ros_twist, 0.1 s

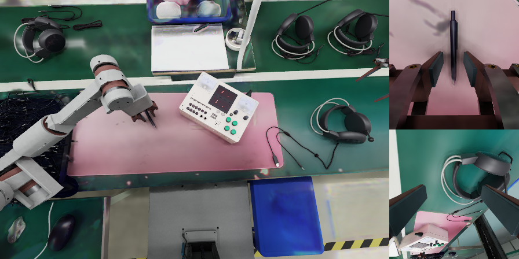R 451 -547 137, -22 22 -95, -91 -39 12, 77. L 408 209 21, 0 1 -100, 50 -87 -1, 33. Camera 228 49 606, 21 -3 -98, -2 -100 3

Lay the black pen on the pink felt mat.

right_twist: {linear: {x: 0.000, y: 0.000, z: 0.000}, angular: {x: 0.00, y: 0.00, z: 0.00}}
right_gripper: {position: 0.078}
left_twist: {linear: {x: 0.008, y: 0.003, z: 0.024}, angular: {x: 0.00, y: 0.00, z: 0.00}}
left_gripper: {position: 0.040}
